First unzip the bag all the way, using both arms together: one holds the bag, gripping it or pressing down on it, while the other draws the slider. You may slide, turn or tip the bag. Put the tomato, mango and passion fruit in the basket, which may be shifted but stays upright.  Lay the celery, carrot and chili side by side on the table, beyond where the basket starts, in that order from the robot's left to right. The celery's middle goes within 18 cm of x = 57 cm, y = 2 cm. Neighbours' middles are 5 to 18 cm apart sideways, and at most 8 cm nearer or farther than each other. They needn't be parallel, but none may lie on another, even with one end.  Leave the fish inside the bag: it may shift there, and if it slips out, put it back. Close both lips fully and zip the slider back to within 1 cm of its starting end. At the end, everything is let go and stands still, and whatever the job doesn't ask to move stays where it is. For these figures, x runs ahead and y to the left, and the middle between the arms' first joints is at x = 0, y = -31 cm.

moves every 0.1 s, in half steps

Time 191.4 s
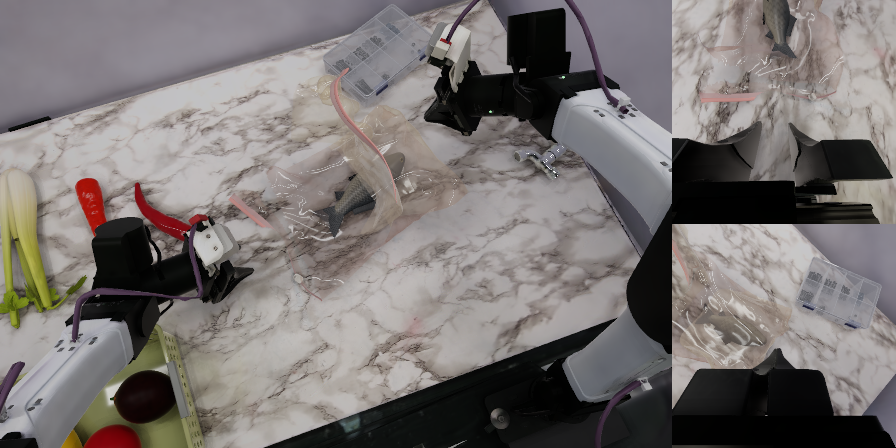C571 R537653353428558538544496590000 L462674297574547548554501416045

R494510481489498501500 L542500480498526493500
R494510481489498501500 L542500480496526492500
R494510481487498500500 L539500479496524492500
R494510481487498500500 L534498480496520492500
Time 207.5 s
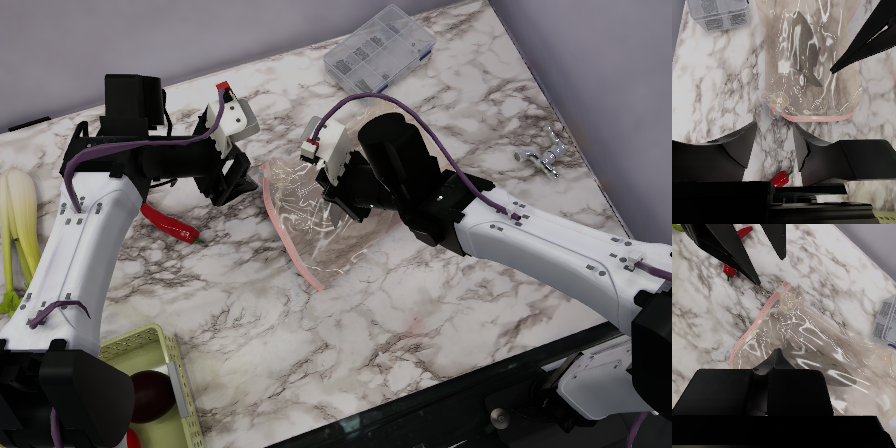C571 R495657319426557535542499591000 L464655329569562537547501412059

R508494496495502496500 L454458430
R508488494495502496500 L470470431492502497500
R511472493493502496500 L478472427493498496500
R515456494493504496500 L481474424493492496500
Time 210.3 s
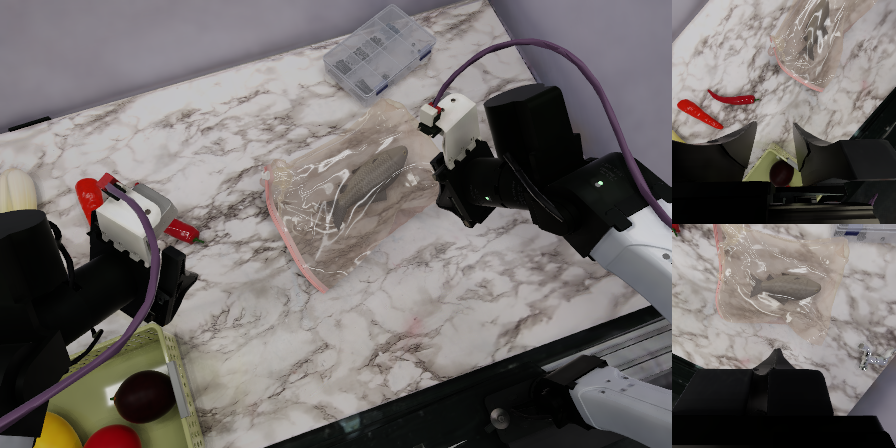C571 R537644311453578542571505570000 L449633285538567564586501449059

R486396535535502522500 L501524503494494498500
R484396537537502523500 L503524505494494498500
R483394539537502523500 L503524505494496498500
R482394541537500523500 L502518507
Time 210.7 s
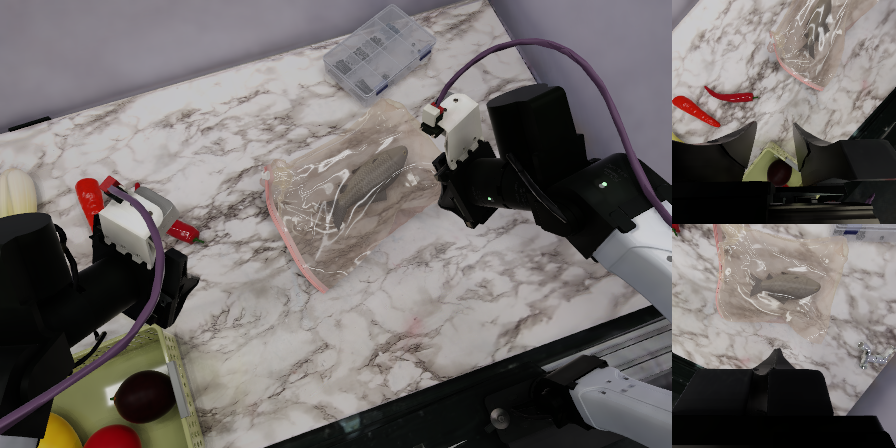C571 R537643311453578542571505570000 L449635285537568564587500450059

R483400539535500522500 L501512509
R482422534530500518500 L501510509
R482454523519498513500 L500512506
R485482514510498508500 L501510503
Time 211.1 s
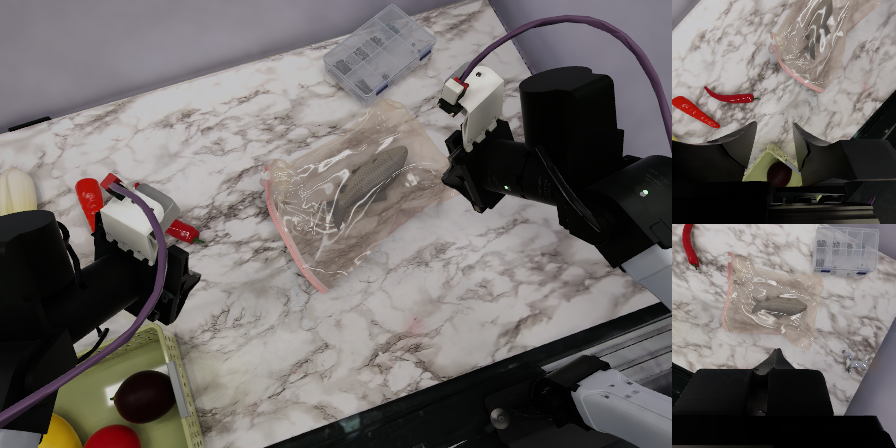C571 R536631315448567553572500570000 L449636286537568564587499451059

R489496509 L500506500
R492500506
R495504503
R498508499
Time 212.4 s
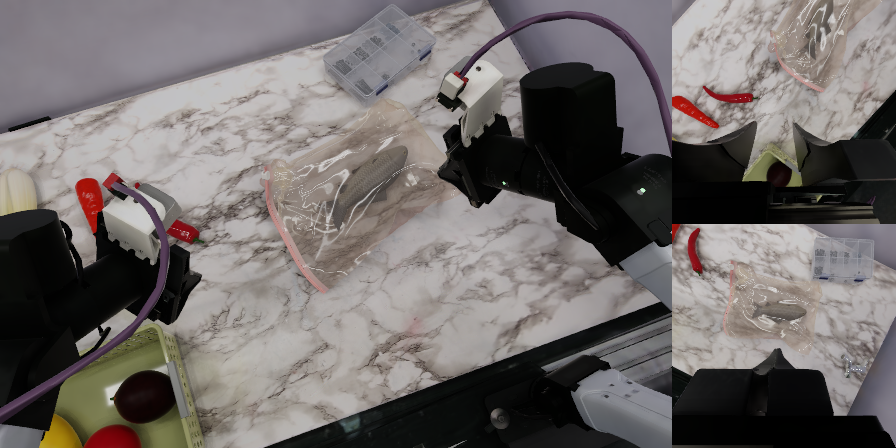C571 R535630316446565554571500570000 L449636286537568564587499451059

R503504499
R503504499
R503504499
R503504499
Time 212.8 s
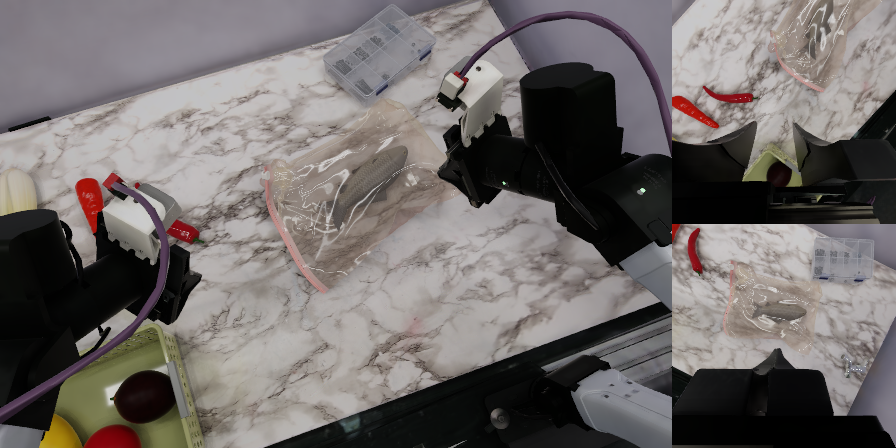C571 R535630316446565554571500570000 L449636286537568564587499451059

R501504498
R501504498
R501504498
R503504499
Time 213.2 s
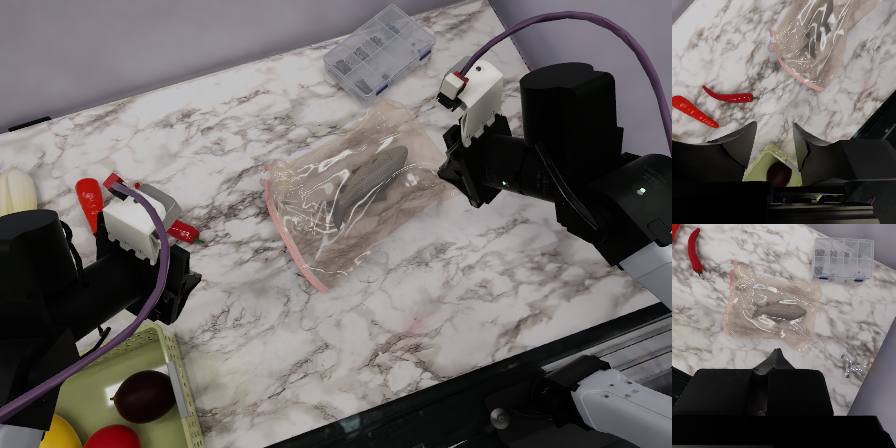C571 R535630316446565554571500570000 L449636286537568564587499451059

R503504499
R503504499
R503504499
R501504498
R501504498
R501504498
R503504499
R503504499
done
